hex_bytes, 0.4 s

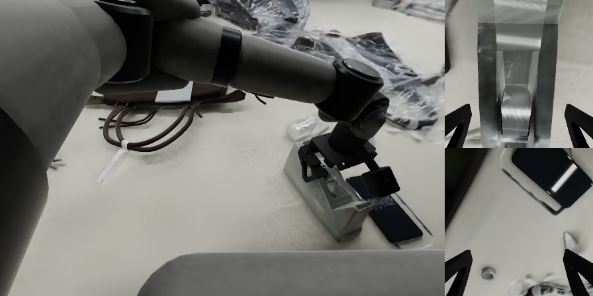R 459 261 261, -1 100 0, -78 -1 62, 88. L 223 372 297, -4 100 7, -93 -1 -36, 89. Base. Camera 452, 1 71 70, 100 -1 0

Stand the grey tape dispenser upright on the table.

80080080080080080000080C82092F7E38197F4009800800800
